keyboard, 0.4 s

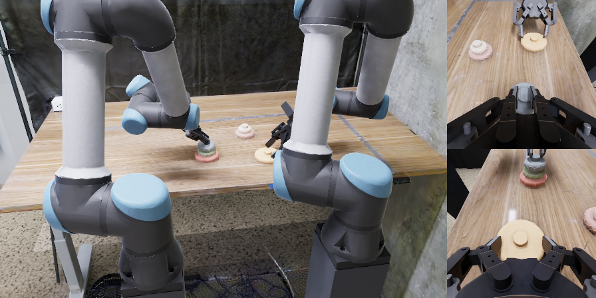R 159 686 1135, -70 71 -10, -14 -1 99, 72. L -74 634 1138, 70 71 10, 14 0 -99, 20. Camera 713, -1 51 86, 100 1 0

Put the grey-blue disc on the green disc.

R> r3 x1 L> r3 z17
